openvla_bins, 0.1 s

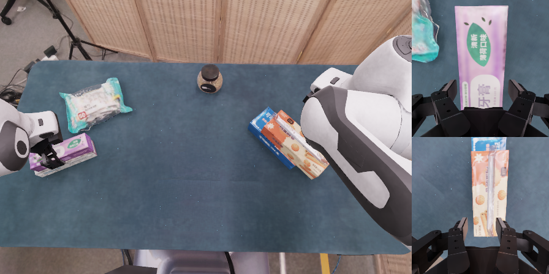R 295 -6 649, -1 35 94, 74 -62 24, 42. L -480 50 801, 0 36 93, 40 86 -33, 72. Camera 842, 0 -35 -94

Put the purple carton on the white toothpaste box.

128 128 128 128 128 128 126 128 126 124 128 128 129 254
